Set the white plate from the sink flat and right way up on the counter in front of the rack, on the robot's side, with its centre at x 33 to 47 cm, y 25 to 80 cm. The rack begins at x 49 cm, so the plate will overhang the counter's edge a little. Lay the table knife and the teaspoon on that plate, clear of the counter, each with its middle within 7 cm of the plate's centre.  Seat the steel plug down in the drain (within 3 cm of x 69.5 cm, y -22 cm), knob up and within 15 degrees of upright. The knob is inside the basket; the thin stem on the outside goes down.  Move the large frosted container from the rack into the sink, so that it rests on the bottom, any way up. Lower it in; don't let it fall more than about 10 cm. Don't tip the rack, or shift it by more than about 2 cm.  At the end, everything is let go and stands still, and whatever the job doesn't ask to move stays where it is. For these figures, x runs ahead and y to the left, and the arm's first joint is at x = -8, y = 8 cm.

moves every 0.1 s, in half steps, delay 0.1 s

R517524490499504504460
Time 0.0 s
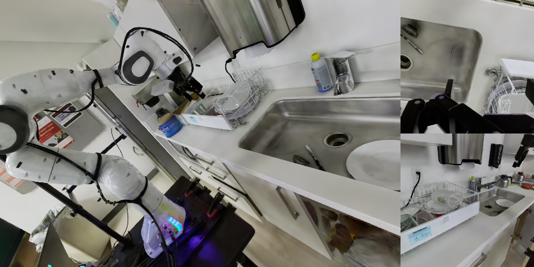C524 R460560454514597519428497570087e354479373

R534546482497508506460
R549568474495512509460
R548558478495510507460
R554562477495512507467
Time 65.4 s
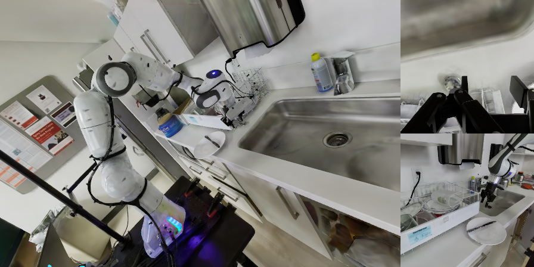C524 R480631492490595531407502464056e414494419

R534524564513496510500
R531522559513496510500
R525520555511496509500
R520518550511496509500
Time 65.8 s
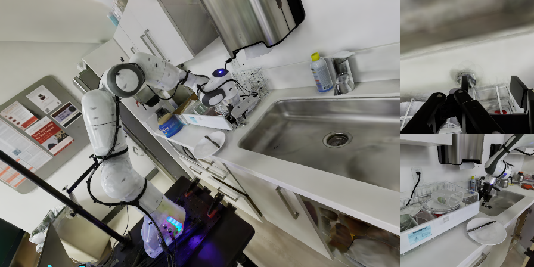C524 R484632497488593533407501464056e418498421

R516516546511496509500
R514514545511496509500
R513514543511496507500
R515514540511496507500
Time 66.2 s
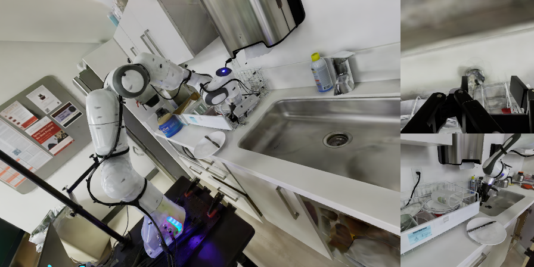C524 R487633500487593536407501464056e420501422

R510514535509496507500
R506514532509496507500
R501512528507496507500
R499510526507496507500
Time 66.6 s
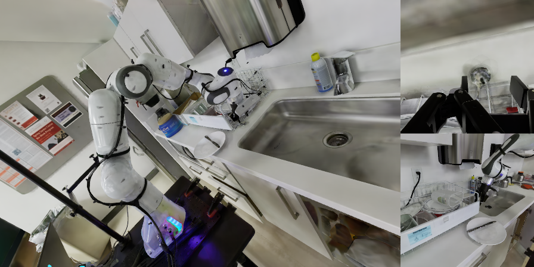C524 R488634502487592536407501464056e422502423

R499510524507496507500
R499510524507496507500
R500510520507496505500
R502508514504498503500
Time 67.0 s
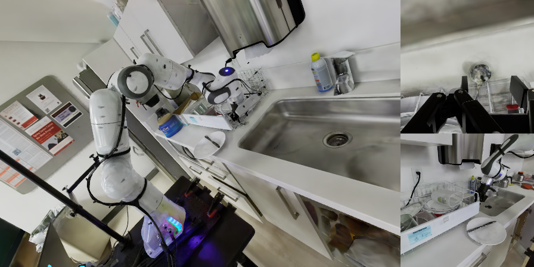C524 R488634503485591538407500463056e422503423

R503506508
hold
hold
R498496498
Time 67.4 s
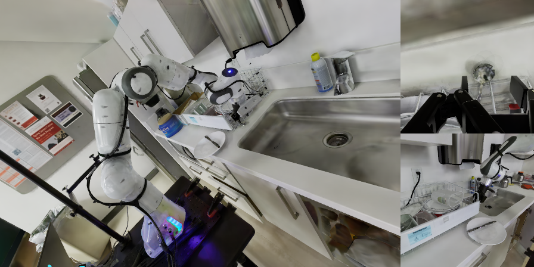C524 R489636505484591539407499462056e424505424

R498496496
R498496496
R498496496
R498496496
R498496496
R498496496
R498496496
R498496496
R496498497
R496498497
R495500495
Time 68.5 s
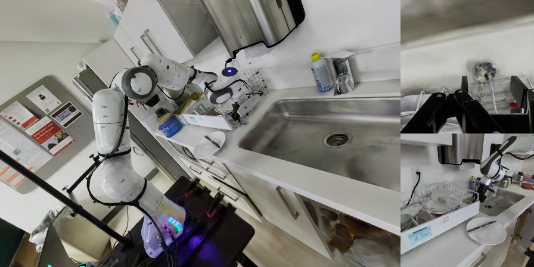C524 R489635505484590539407500462056e424505424

R496500497
R498500496
hold
hold
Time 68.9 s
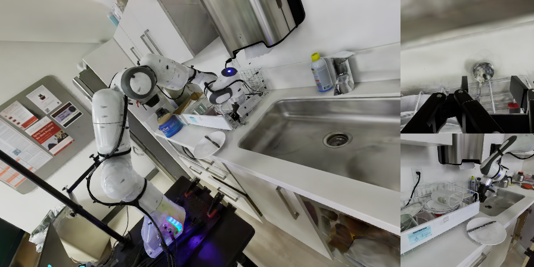C524 R488635505484591539407499462056e424505424

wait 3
R496520513
R491534523
R488546530500498500500
R490550535
R498550536
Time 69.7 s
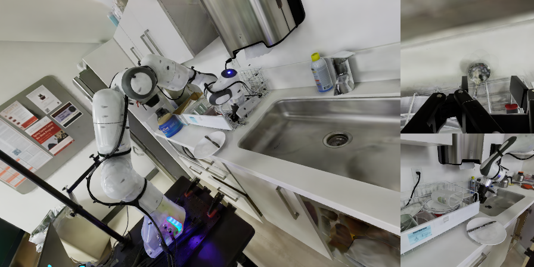C524 R485638506481590538408498461056e424505424

R506546535
R512540535
R516534532501502494500
R518532530501502494500
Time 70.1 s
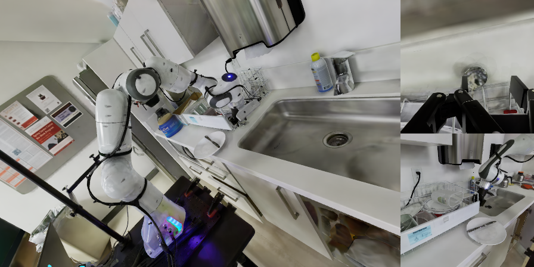C524 R483642507481591538408497461056e425508426

R516532530503502496500
R516534530
R516534530
R518528528
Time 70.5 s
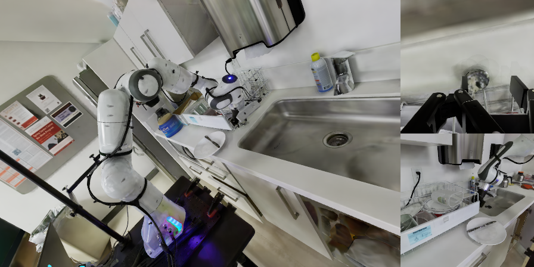C524 R483644509481591538408497461056e426509427

R517524526501502494500
R519518524501502494500
R517516522501502494500
R517516522
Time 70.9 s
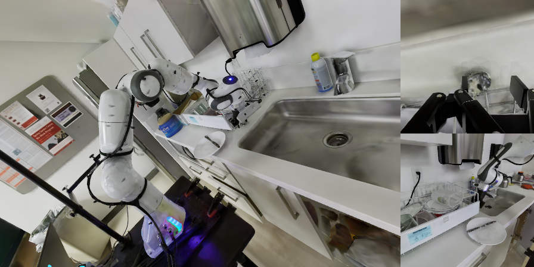C524 R483645509481591538408497461056e426510428

R517516520
R514516518
R510514513
R507508507
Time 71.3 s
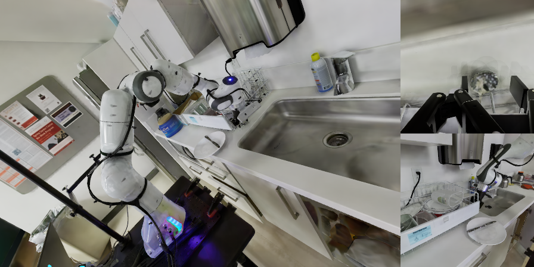C524 R485647512484591539408500461056e427512429

R504502501
hold
R500496498
R500496496
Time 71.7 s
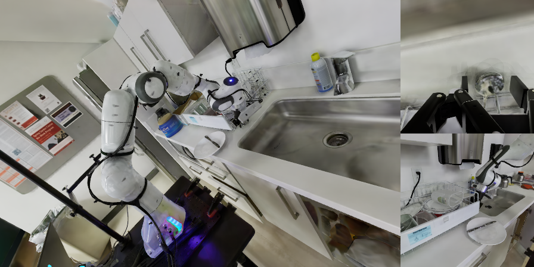C524 R485648512484591539408500462056e427513429

R497496494
R497498494
R497498494
R498498496
R498496496
R496496497
R496496497
R496496497
R496496497
R496496497
R496498497
R496498497
R496500497
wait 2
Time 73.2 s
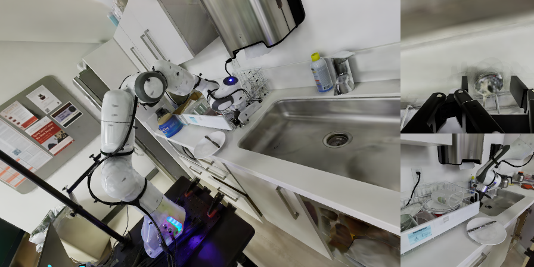C524 R485647512484591539408500462056e427513429

hold
hold
hold
R502500500500500500460
R502500500500500500460
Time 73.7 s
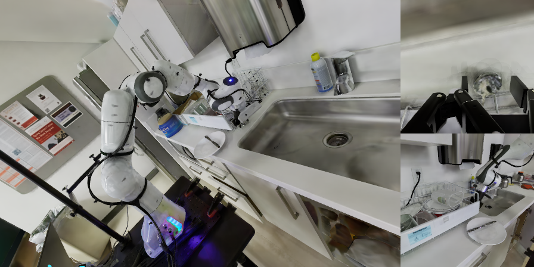C524 R485647512484591539408500462053e427512429

R500500502500500500460
R500500502500500500460
R500500502500498502465
R500500502500498502465
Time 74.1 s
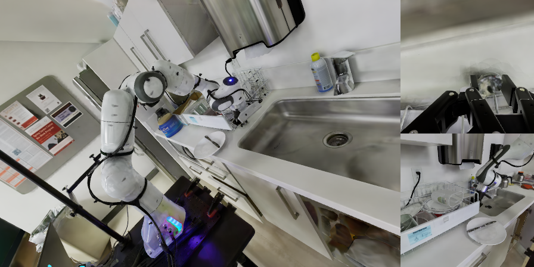C524 R485647512484591539408500462035e427512429

R500500502500498502465
hold
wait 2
R509500495500484500490
R519500488502468500490
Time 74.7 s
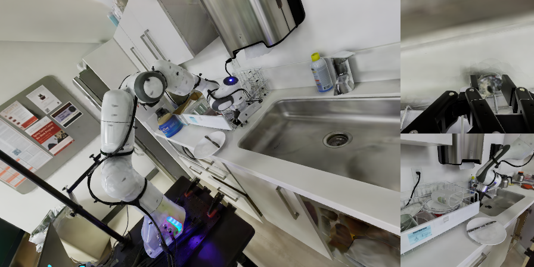C524 R485647511483591538408499461035e427512429

R535502474502464500490
R550504462504466500490
R564508448504478498490
R571512439504486498490
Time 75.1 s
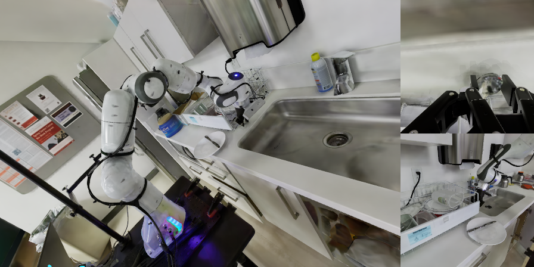C524 R488645507477591535414498448035e429513427

R559514452502492498490
R558512450502494498490
R558510448
R560510446
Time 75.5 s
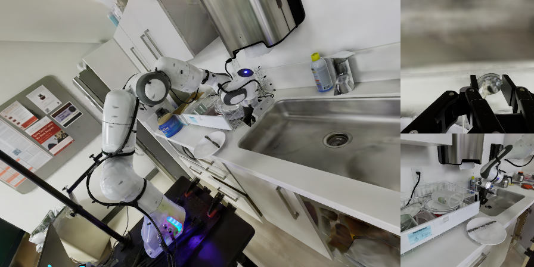C524 R497645496476591534416498446035e433514422

R561510436
R560508430
R554508433
R518502435504500498490
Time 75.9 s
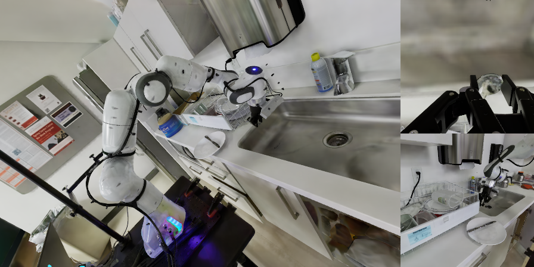C524 R504644486476591534416498446035e435514418

R483496442
R450490442504502498490
R425478447
R413470450503506494490
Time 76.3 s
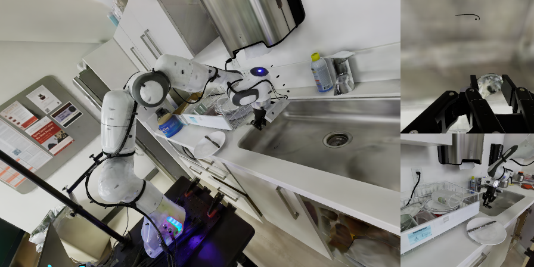C524 R504645476474590534416496446035e435512414

R407466449503506492490
R427472461503506492490
R426474459503506492490
R426474455503506492490
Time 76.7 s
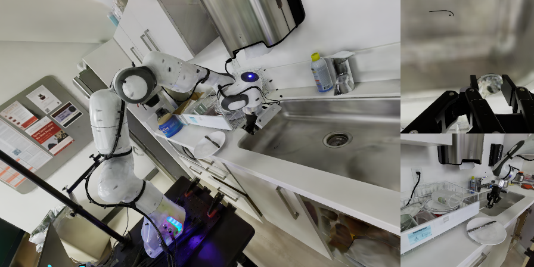C524 R491640470474590535415496448035e428502410

R419474450503506492490
R436480457501504492490
R433478462501506490490
R427476467501506490490
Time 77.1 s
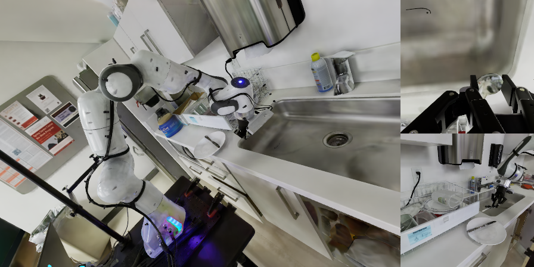C524 R482638464474590536414495450035e422496408

R415476466503508490490
R432480470501506490490
R429482481501504490490
R425484493501502488490
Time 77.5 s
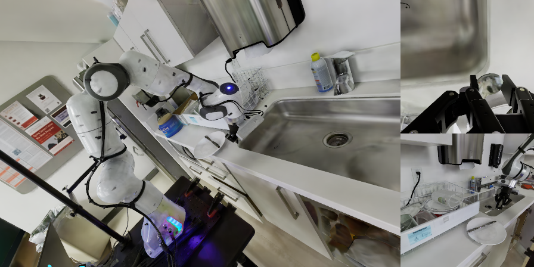C524 R471635461475589537412495452035e415490406

R414488503501502488490
R434492500499502488490
R435494510499502488490
R436496522499502488490
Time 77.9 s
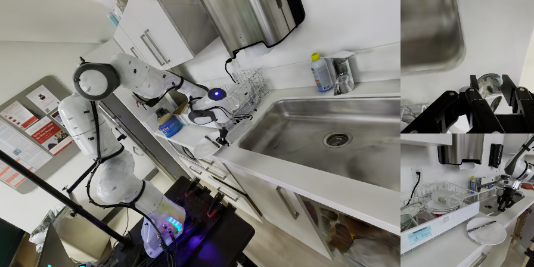C524 R458634463476589538412496453035e407485406

R429498533499502490490
R445500525497500490490
R445500527497500488490
R445500531497502488490
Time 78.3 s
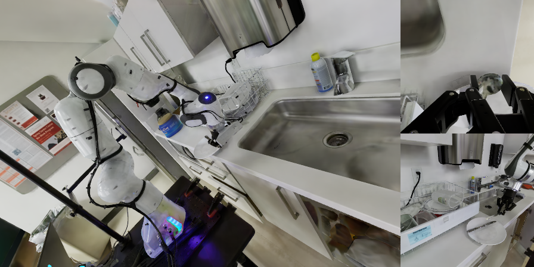C524 R448634469475589538412496452035e403484407

R436500540497504490490
R451500528497504490490
R449502530497504490490
R447502531497504490490
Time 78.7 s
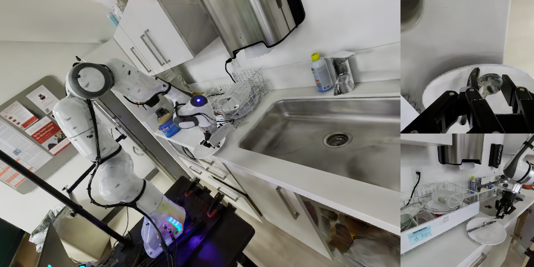C524 R438634476475589538413497452035e400483410

R438502538497504490490
R453502528497504490490
R455508526497504488490
R462514521497506490490
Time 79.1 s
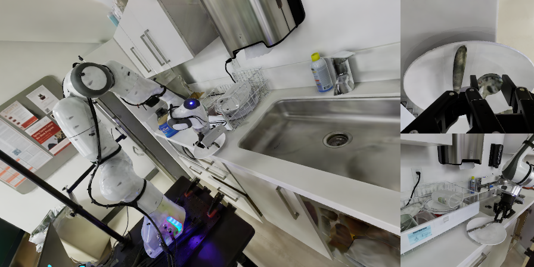C524 R430634482475589538413497451035e398483412

R464518519497506490490
R475520511497504490490
R490530503495502491490
R501538496497502490490
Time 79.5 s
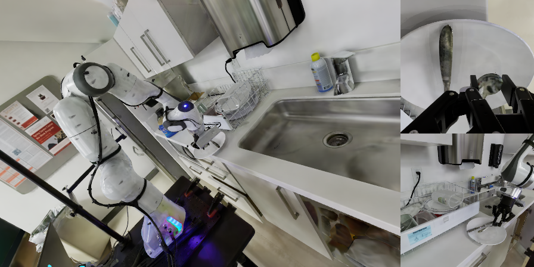C524 R423635487477589539412497453035e397483414

R509542493497502490490
R511536495497500492490
R514534498497500492490
R514530500499500492490
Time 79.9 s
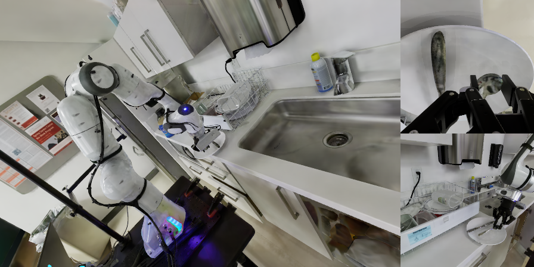C524 R422639486477590538412497453035e399485416

R516530500499500492490
R516532500499502492490
R516532500499502492490
R516528500499502490490
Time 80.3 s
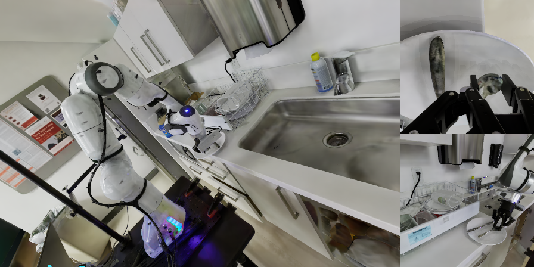C524 R422641486476589538412497453035e401486417

R516522500497500490490
R516516498497500492490
R514512498497500492490
R514512498497500492490
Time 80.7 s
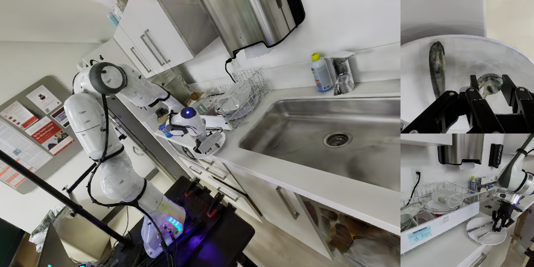C524 R422643486477589538412497453035e403487418

R514512496497500492490
R512510497497500492490
R508508497
R506504499
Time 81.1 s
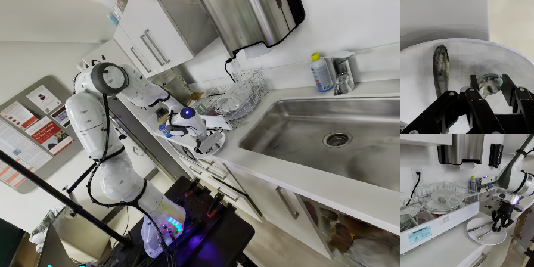C524 R423644486480591537412499453035e404488419

hold
hold
hold
hold
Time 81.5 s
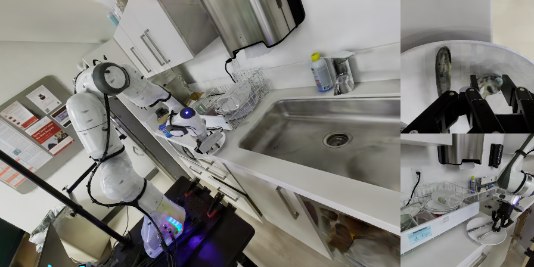C524 R424645486480591537412500453035e405488419

R500500500502500500514
R498498500502500500513
R500498500500500500513
R500498500500500500508
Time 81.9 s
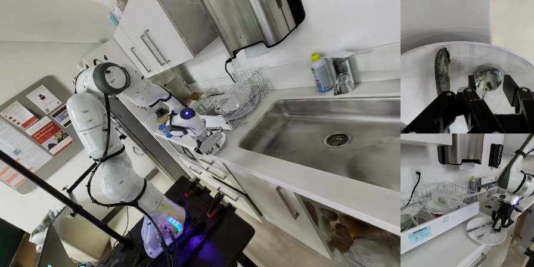C524 R424645486480591537411500454048e405489419

hold
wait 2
R500452502
R502406504
R507378521500514502500
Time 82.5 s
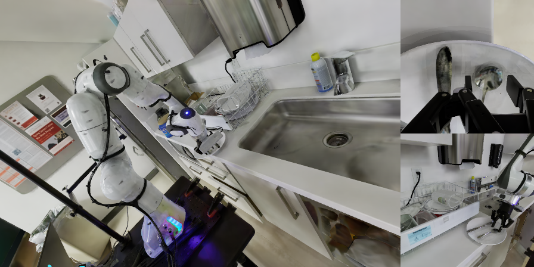C524 R424643487481591537412500453048e403488418

R508362529502526502500
R509370539502538502500
R506384550502544504500
R505396558501548506500
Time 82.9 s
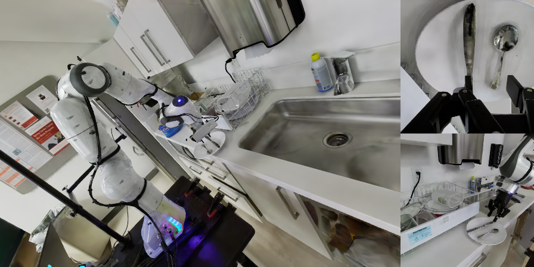C524 R430624496488590543405502468048e391481413

R510404563501550506500
R521410572502552504500
R528418577502554502500
R532434581504552501500
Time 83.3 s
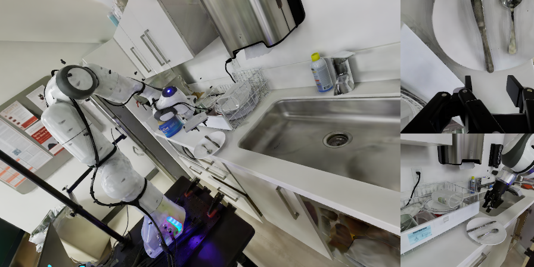C524 R433613505496589545401501490048e384479410

R532446581504552503500
R524466562504540503500
R528482565506538501500
R537492570508540501500
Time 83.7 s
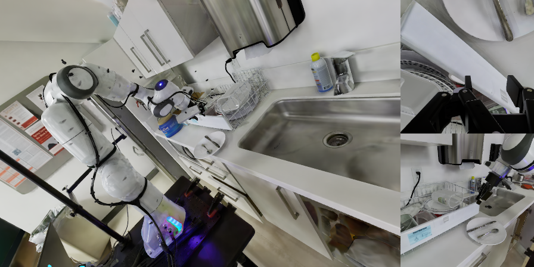C524 R437603516508588547401502513048e383479411

R534500560508534501500
R535510568510534501500
R541514573510536499500
R537516568508532499500
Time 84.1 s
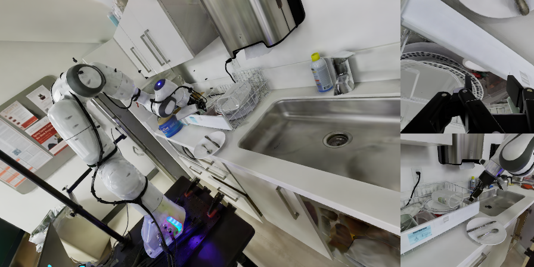C524 R444601526519585549405502532048e387482417

R537520574510534499500
R540520576510534499500
R539518574510532497500
R531516555506522497500
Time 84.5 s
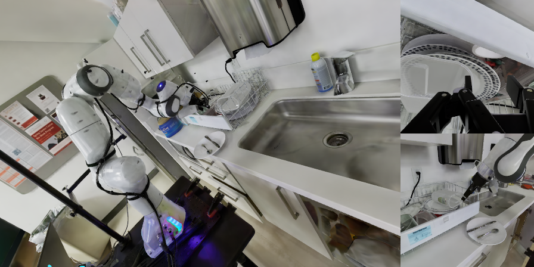C524 R448603534526583550411501546048e387485425

R528514549504520498500
R527512541504518498500
R529508537504518498500
R522508534504516498500
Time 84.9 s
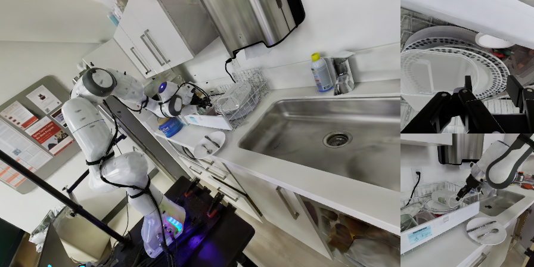C524 R452605541533581549416501555048e384490434

R520508530504514498500
R517508526504514498500
R515508524504512500500
R515506522502512500500
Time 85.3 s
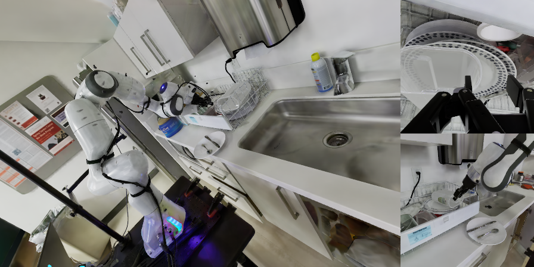C524 R454605545536580549419500559048e381493439

R515506522502512500500
R512504517502510500500
R507504511500508500500
R503504506
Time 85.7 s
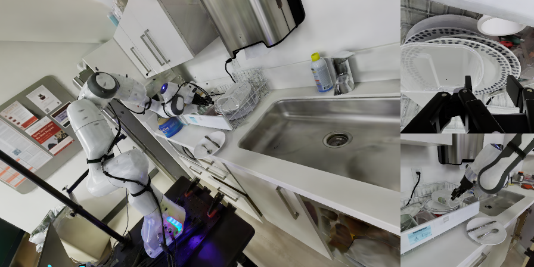C524 R456606547538579548421500562048e380495442

R502502504
hold
hold
hold
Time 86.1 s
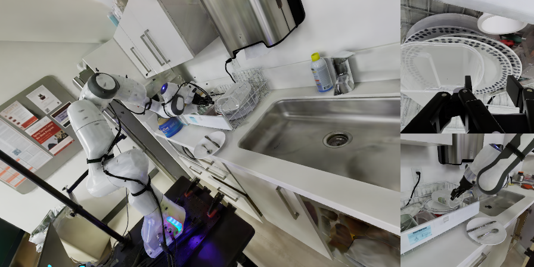C524 R456606547539578548422500563048e379495442

hold
R498504498
hold
hold
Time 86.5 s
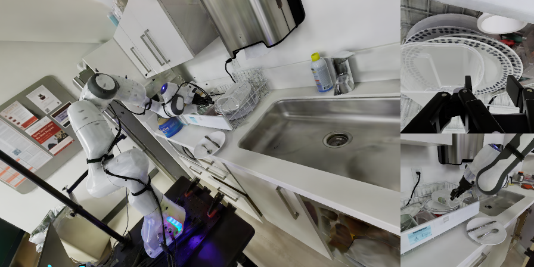C524 R456606547539579547423500564048e378496443

hold
hold
hold
R512522515500502500490
R522544530500504500490
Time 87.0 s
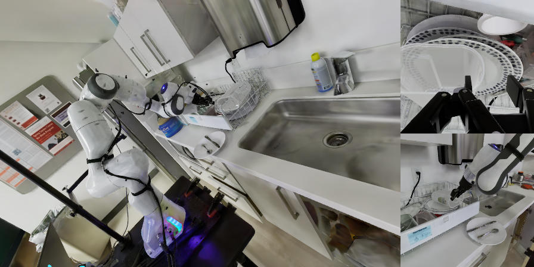C524 R456606547539579547423500564047e378496444

R529560541500506500492
R531562542502506500500
R531558542
R529548539
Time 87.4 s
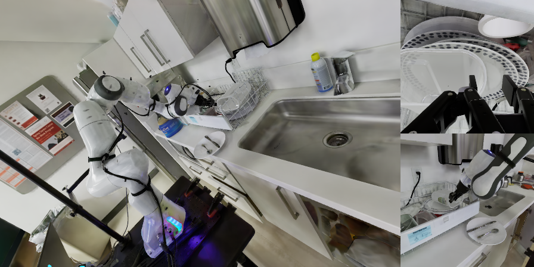C524 R459613551540580545425501566037e379501448

R526534535504504500500
R524526531
R519520526
R517518522
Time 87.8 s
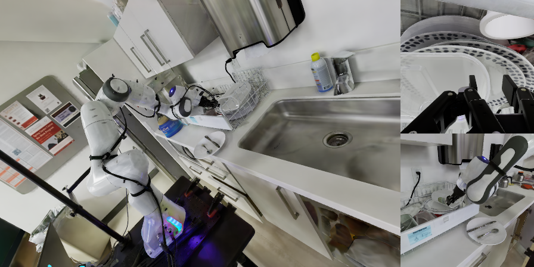C524 R462618555541579545426501567037e381507453

R517516520
R516516518
R514516518
R510514515
